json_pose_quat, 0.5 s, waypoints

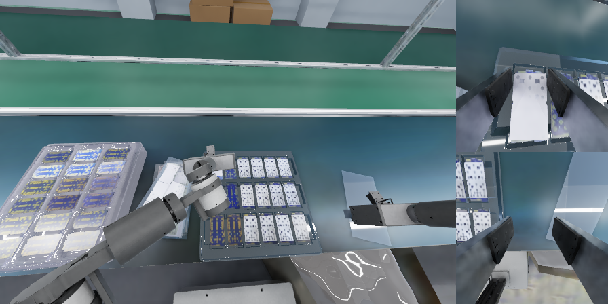R 397 -332 115, 25 -1 -97, -1 -100 0, 48. L 640 78 38, 59 -13 -80, 1 -98 17, 42. Camera 284 90 620, 55 -9 -83, -6 -100 7
{"right": {"position": [0.397, -0.332, 0.115], "rotation": [0.003, 0.992, -0.007, 0.128], "gripper": 0.048}, "left": {"position": [0.640, 0.078, 0.038], "rotation": [0.081, 0.947, 0.034, 0.309], "gripper": 0.042}}

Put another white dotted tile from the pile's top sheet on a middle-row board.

{"right": {"position": [0.397, -0.331, 0.114], "rotation": [0.005, 0.992, -0.005, 0.129], "gripper": 0.049}, "left": {"rotation": [0.080, 0.948, 0.036, 0.306], "gripper": 0.057}}
